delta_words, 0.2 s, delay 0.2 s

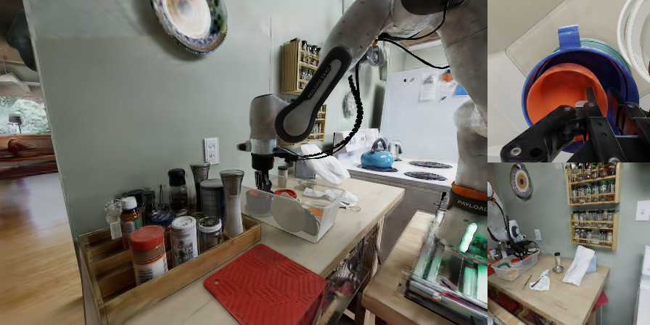R 62 268 656, 0 100 6, 17 6 -98, 18. Camera 326, 0 20 98, 100 1 0

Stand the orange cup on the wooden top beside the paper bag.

R left 1 down 3 near 1 cw 1 tipleft 1 close 18
